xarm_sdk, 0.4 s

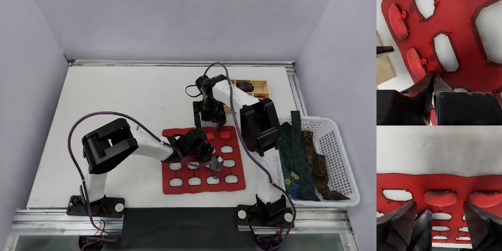R 341 -94 39, 4 3 -100, 13 -99 -3, 65. L 272 -77 17, 40 -59 -70, -69 30 -65, 0. Camera -184 -25 944, 51 1 -86, 5 -100 1
right.set_servo_cartesian([341.2, -94.2, 39.2, -178.3, -2.5, 7.5])
right.set_gripper_position(682)
left.set_servo_cartesian([272.2, -76.9, 17.1, -136.9, -16.8, -128.6])
left.set_gripper_position(0)

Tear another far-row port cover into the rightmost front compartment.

right.set_servo_cartesian([335.3, -93.6, 31.8, -179.3, -1.7, 6.9])
right.set_gripper_position(684)
left.set_servo_cartesian([261.7, -60.4, -5.5, -142.2, -15.3, -127.1])
